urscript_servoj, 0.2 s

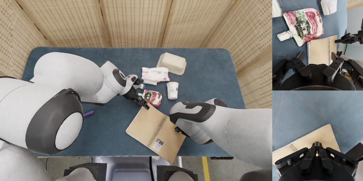R joints 22 2 -23 -168 37 157 -24, 280 -248 29, -13 23 -96, -85 -53 -1, 1. L joints -8 29 -12 -127 -55 126 17, 397 -52 45, -40 -64 -65, -40 -52 76, 85. Camera 157 -7 857, 38 0 -92, 4 -100 2
servoj([0.3789, 0.0302, -0.4035, -2.9238, 0.6491, 2.7326, -0.4214]) # right
rq_move(251) # right
servoj([-0.1410, 0.5022, -0.2140, -2.2095, -0.9655, 2.1935, 0.2902]) # left
rq_move(0) # left

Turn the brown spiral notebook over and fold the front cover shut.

servoj([0.3852, 0.0956, -0.3813, -2.8992, 0.7183, 2.7490, -0.4793]) # right
rq_move(255) # right
servoj([-0.1428, 0.5332, -0.2192, -2.1929, -0.9979, 2.2059, 0.3183]) # left
